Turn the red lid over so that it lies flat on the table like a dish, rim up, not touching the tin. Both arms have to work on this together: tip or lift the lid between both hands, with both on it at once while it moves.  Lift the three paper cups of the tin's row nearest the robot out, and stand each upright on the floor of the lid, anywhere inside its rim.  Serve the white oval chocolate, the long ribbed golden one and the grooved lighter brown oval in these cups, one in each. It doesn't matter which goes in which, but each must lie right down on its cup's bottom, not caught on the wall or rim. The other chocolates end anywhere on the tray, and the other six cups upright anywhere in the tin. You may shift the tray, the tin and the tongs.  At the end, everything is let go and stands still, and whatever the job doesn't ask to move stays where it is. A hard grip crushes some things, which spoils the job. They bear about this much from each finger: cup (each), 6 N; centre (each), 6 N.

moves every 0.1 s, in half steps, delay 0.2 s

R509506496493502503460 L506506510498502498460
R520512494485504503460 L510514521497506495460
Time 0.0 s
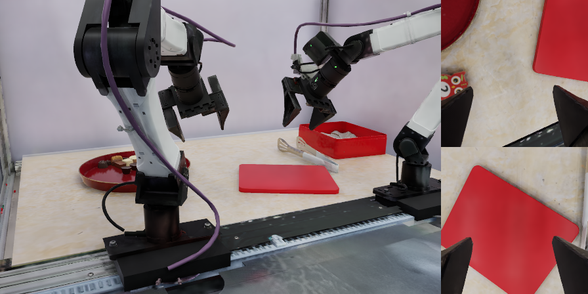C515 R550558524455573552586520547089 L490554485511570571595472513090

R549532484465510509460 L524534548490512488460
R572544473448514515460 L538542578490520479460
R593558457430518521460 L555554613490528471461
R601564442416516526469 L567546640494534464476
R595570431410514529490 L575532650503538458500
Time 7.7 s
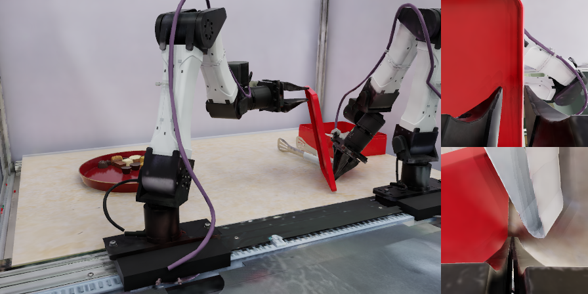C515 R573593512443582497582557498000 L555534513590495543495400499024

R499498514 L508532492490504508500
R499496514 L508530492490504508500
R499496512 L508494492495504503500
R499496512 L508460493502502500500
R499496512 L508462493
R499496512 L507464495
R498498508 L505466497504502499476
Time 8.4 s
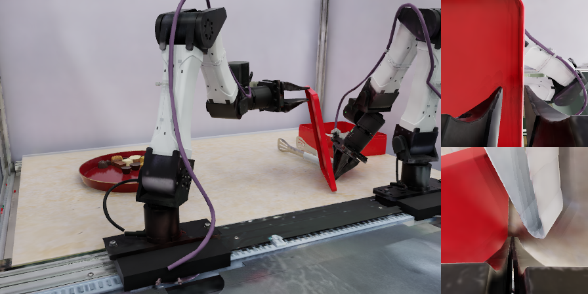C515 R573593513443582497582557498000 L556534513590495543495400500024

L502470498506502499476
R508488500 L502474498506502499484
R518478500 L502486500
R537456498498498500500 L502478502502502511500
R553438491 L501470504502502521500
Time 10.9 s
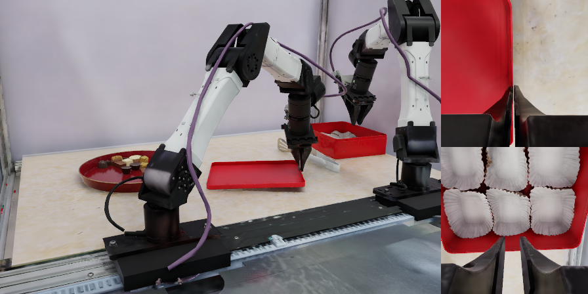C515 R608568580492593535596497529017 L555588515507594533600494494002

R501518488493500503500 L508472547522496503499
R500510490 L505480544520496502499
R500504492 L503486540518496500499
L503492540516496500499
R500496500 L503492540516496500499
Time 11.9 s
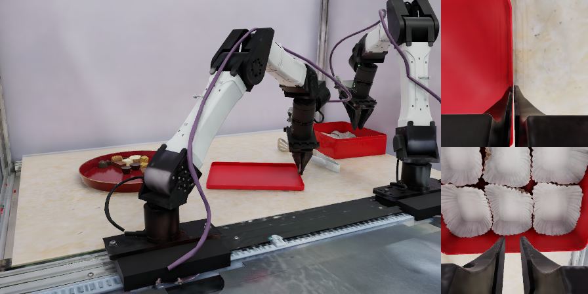C515 R608572578492595532595499530017 L555590516503593536600500493002

R498496500 L503492540517496498518
R500496500 L502480535515496497500
R500496500 L504480528511496496500
R500496500 L504482517507498495500
R500496500 L504482511505498495500
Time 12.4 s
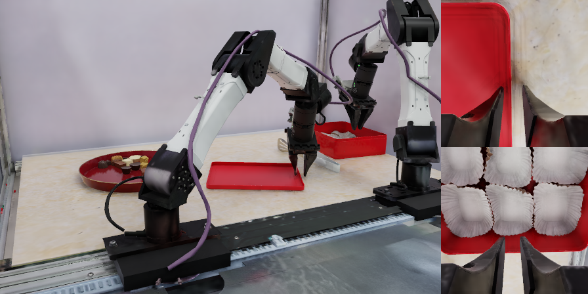C515 R608571578491595532595499530017 L555592519502592540600501494021

R500496500 L503468503
R500496500 L502456492
L499424487
R500496500 L497392485
R500496500 L450376485499496494507
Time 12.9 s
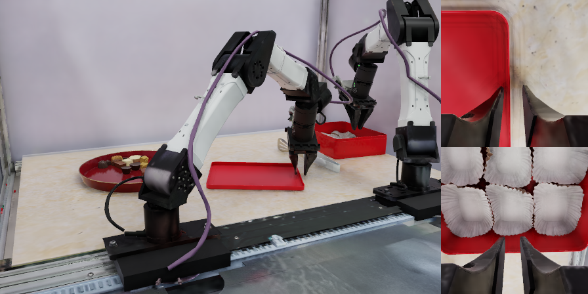C515 R608571578491595532595499530017 L556591520502591542600501494021

L401370484500492492507
L346396476498488489505
L311430474494486489500
L309466476493488486500
L326482480493492484500
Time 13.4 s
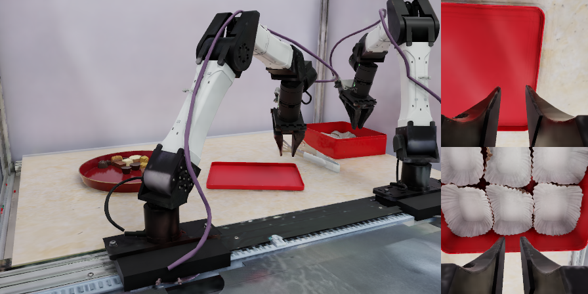C515 R608571578491594532595499530017 L541577519500590543600500500028

L341486479496496481500
L345482480497498479500
L345476480498498479500
L344474482500498480500
L345480478500500480500
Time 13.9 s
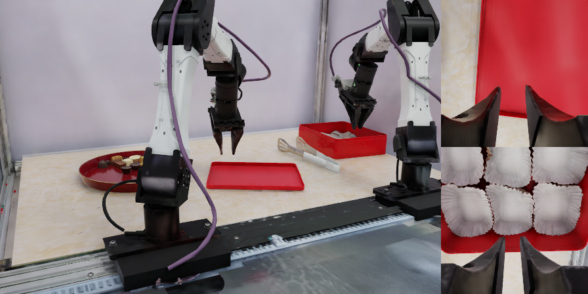C515 R608571578491594532595499530017 L501576517498593537599496514028

L346484474498502481500
L348486472498502481500
L351484471498504481500
L353484471497504479500
L353482478497504479500
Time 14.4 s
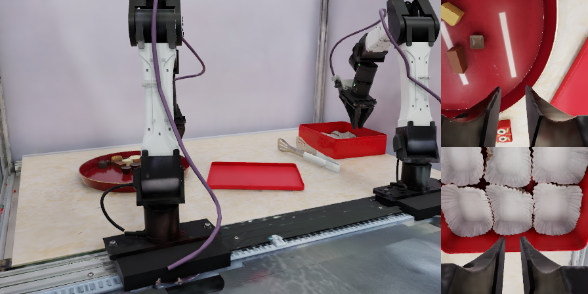C515 R608571578491594532595499530017 L463574516498593537596492526028

L355490478495504476500
L361496473493504476500
L365496470492504474500
L369494473493502474500
L397508473493504474500
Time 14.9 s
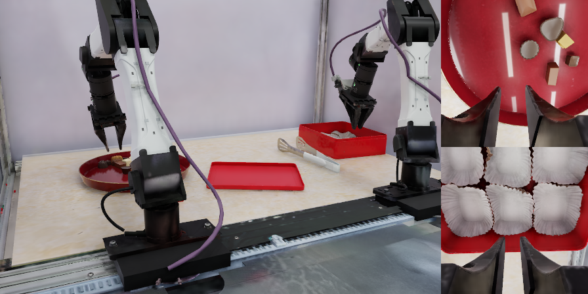C515 R608571578491594532595499530017 L425573514499593536593488534028

L428526474493504474500
L485538476495508474500
L520538486497510477500
L541520493500510480500
L542506497502508482500
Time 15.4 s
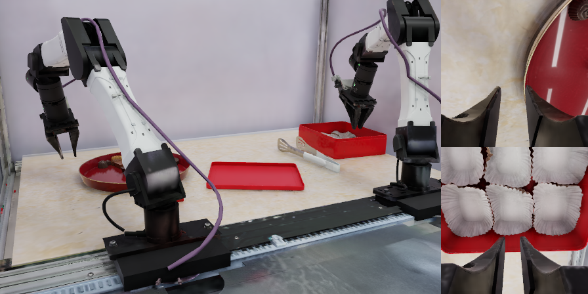C515 R608571578491594532595499530017 L399577511501595532591486539028

L542504497502506482500
L539502498502504482500
L539502498502504482500
L539502498502504482500
L537502498502504484500
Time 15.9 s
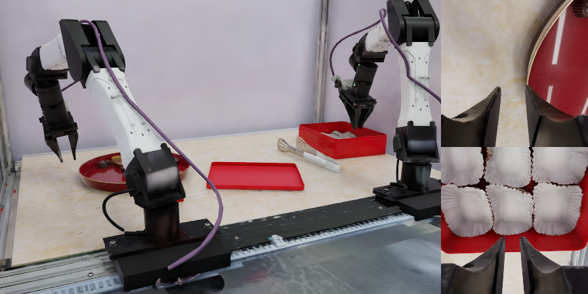C515 R608571578491594532595499530017 L399579510503595532591485538028

L531500497501504486500
L521496498502502492500
L510494502
L504494501
L498490502
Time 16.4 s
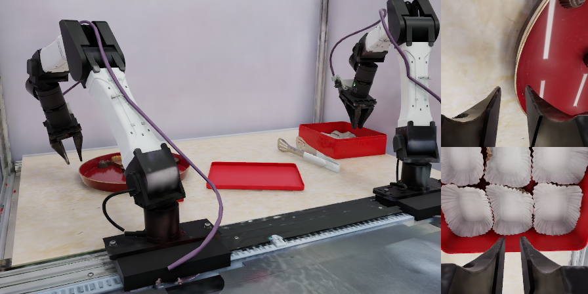C515 R608571578491594532595499530017 L403580510510594532590478536028

L496490501
L495490503
L496490501
L495490503
L495490503
L495490503
L496492501
L496494501
L496498501
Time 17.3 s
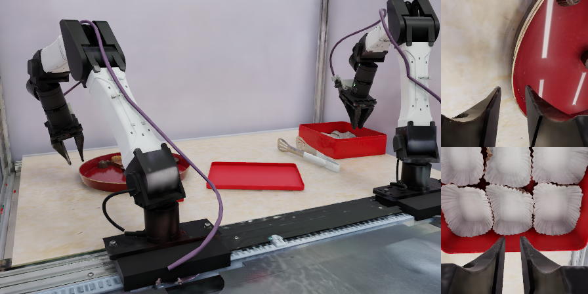C515 R608571578491594532595499530017 L404580510512594532590477536028

L496502501
L496504501
L496504501
L496504501
R484504507498498502500 L496504501
R470510514495498503500 L496504501
R443518526492498508500 L496504501
R417526541489496512500 L498504502
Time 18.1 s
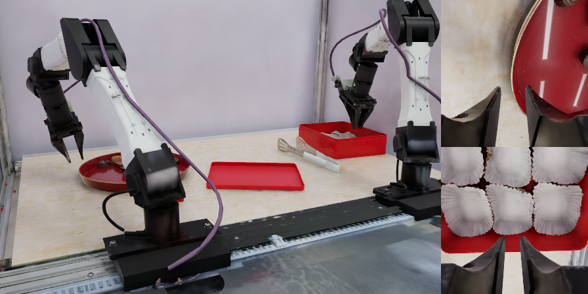C515 R608571578491594532595499530017 L404579510511594533590477536028

R399534547486496515500 L496504501
R394536544484496517500 L498504502
R409538531484498515500 L498504502
R421538521487500513500
R438536505490502510500
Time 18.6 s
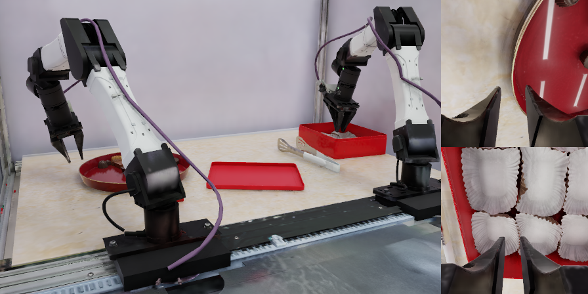C515 R595575585485596526594506532017 L404579510510594533591477536028

R447534498494502507500
R450522495499500506500
R448518495
R448518493
R449514491
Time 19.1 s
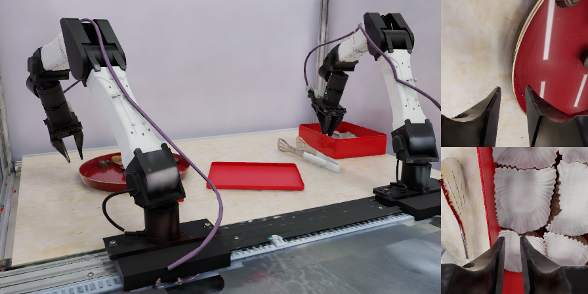C515 R586579585482596521594510531017 L404579510510594533591478536028

R452512494 L500504498
R459510493 L500504498
R470508497 L500504498
R479506502 L500504498
R496498507
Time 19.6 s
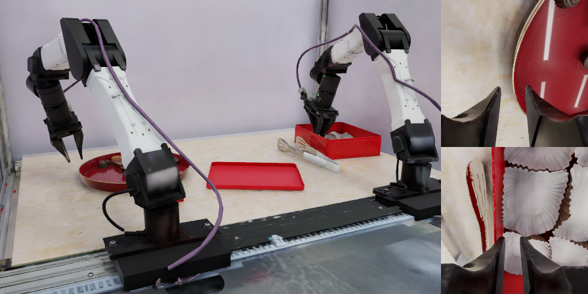C515 R579581583481596520594512532017 L404578510510594533591478536028

R508492510
R530482503504502499500
R552472497507504495500
R574464482510506492500
R587456470515506487500
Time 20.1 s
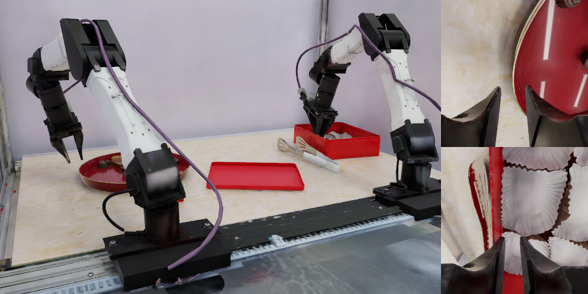C515 R579581583481596520594512531017 L404579510510594533591478536028

R587454466518506485500
R586458474522504484500
R570468487520502486500
R556478496517502487500
R531488507512498490500
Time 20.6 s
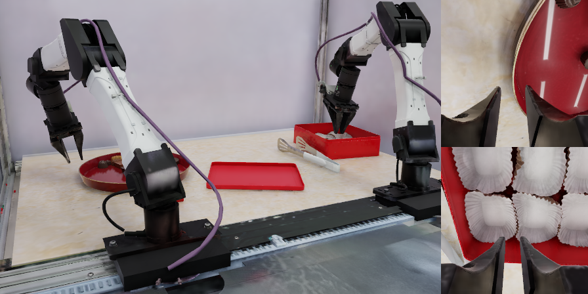C515 R595574575488596526597505525017 L404579510510594533591478536028

R516496510510498494500
R506498511507496495500
R504498511507496495500
R504498511507496495500
R504498511507498497500
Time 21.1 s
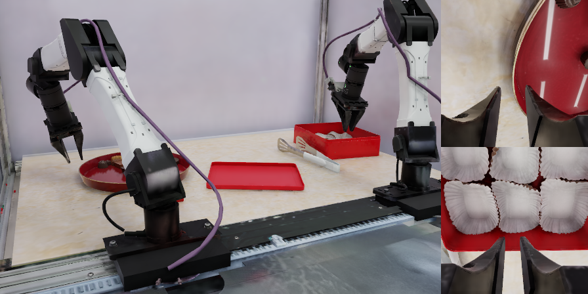C515 R600572574492595529597501523017 L404579510510594533591478536028

R502498511507498497500
R500496508
R501496506
R500496502
hold
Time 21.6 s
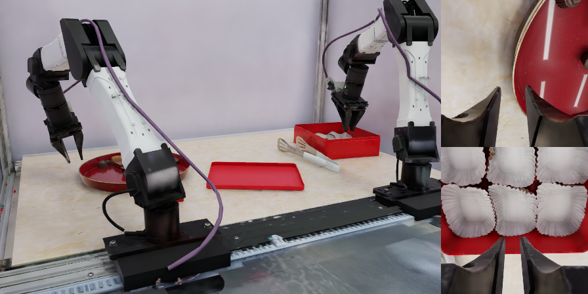C515 R601572575493595531597499524017 L404579510510594533591478536028

hold
hold
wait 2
R498514500494500499483 L504512499
R498528500490498498483 L509524496
R500554502480498496490 L511536496
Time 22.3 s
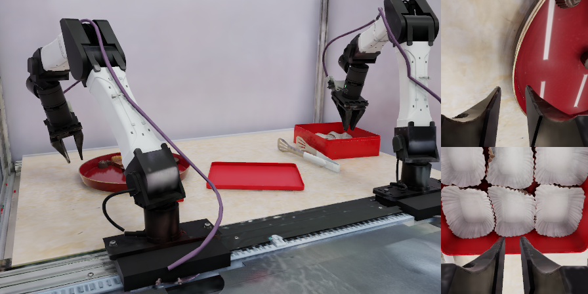C515 R601572575493594533597499524017 L404579510510594533591478536028

R500582502471496493500 L512538501
R497590503471496493500 L506526510
R496580501475496492500 L505520515505500505500
R492558498485498495500 L501506515505500505500
R491546504493498496500 L497498512505500503500
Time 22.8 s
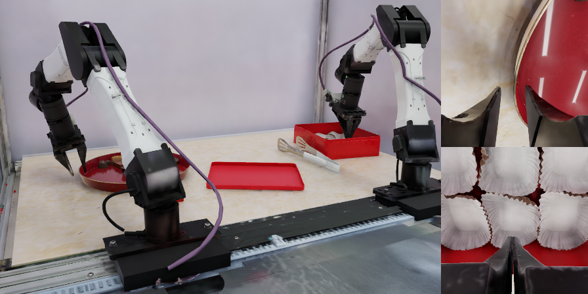C515 R601582575495597522597499525000 L406587508512594531590477536028

R485536505 L498492508
R477534503 L499492504
R470530495 L502492502
R468530489494502501500 L502492502
R471530483492504500500 L502494502
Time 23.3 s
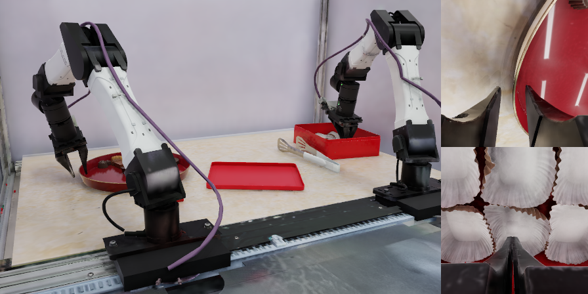C515 R599587575496598520596498527000 L406589510511594532591477535028

R477528485492506500500 L502494500
R486526489492506500500 L502494500
R492524490494506501500 L502492500
R494524490494506501500 L499490504
R494524490492504500500 L499490504
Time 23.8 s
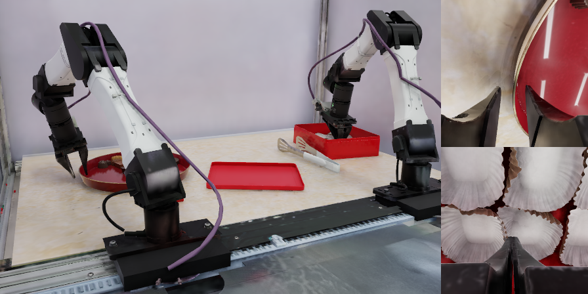C515 R594588575496598521596498528000 L406589509511594532591477535028

R493520492492504500500 L499490504
R493518492492504500500 L499490504
R505512495494502501500 L499490504
R514504501 L499490504
R525478506 L500492502
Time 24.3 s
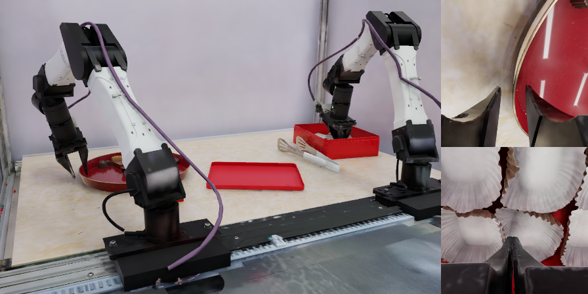C515 R594589574497598519596498527000 L406589510511594532591477536028

R535458510 L500496502
R541442509500500492514
R545430510504500482512
R549440501508500453511
R555448494514500427500
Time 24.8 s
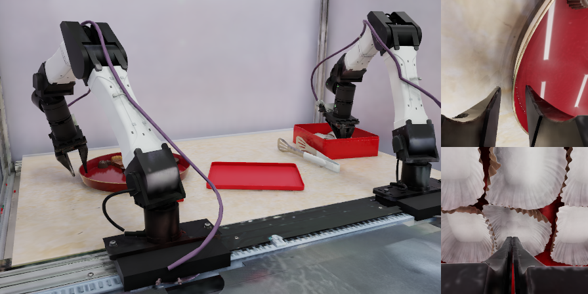C515 R598587575498598518597497525007 L406588510511594533591477536028

R554454496516500418500
R554462498518502420500
R560478497513506441500
R564492498509510461500
R551496501507508477500
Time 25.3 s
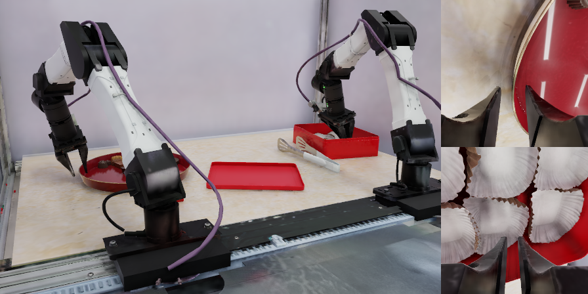C515 R602584574531592524589463527013 L406588510511594533591477536028

R538494504507506487500
R528494504504504491500
R526492504504504493500
R523490505504504493500
R522490503504504493500
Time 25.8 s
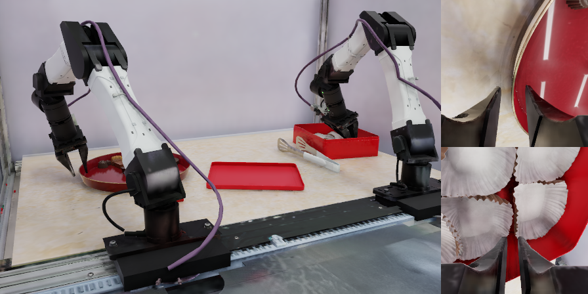C515 R606584574540588525585454525013 L406588510511594533591477535028

R518490502503504495500
R512492501
R506494499
R502494500
R500494500
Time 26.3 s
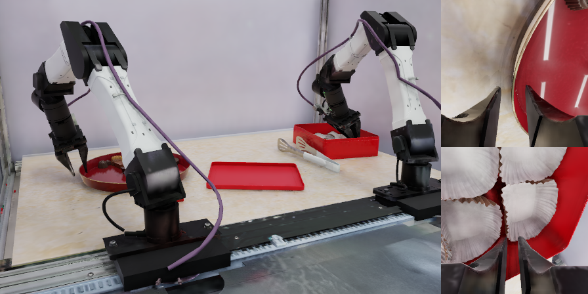C515 R608584574543586525584451523013 L406588510511594533591477535028

R498494502
R498494502
R498494502
R498494502
R498496502
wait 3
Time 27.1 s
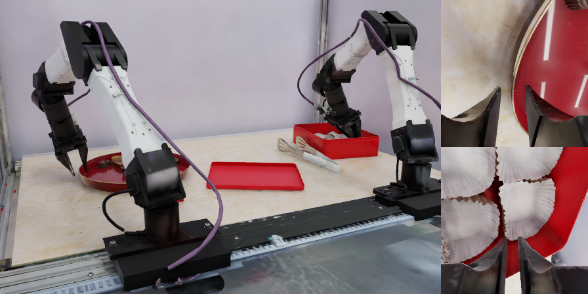C515 R609583574544586526584451522013 L406588510511594533591477535028

hold
R498502500 L500502498498500500472
R498504500 L500502498498500500472
R500506500 L503500495498496500482
R502510500 L503502488498490500500
R503516503 L510502475498478500500
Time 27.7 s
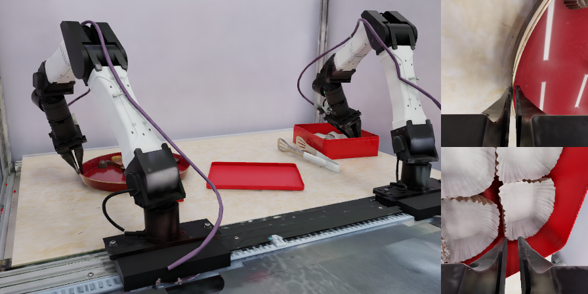C515 R609583574544586526584451522013 L406587510511594533591477535004

R505520503 L515502460498466500500
R510526502 L525502444498450500496
R510530502 L528502437498440500496
R507532504 L527502434499432504496
R505532505 L525502434499426504497
